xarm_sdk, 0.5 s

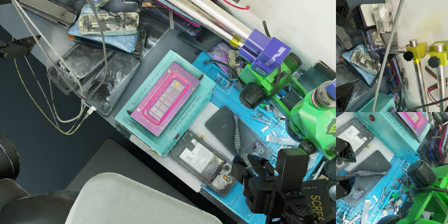R 320 -85 83, 31 49 -81, 64 -74 -20, 22. L 268 450 186, 76 -30 -58, -37 -93 0, 92. Camera 172 15 1073, 12 10 -99, 62 -79 0
right.set_servo_cartesian([320.1, -84.9, 82.7, -165.9, -33.2, 33.3])
right.set_gripper_position(205)
left.set_servo_cartesian([267.7, 450.2, 186.0, 179.8, -54.8, -21.7])
left.set_gripper_position(850)

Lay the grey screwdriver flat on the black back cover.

finish()
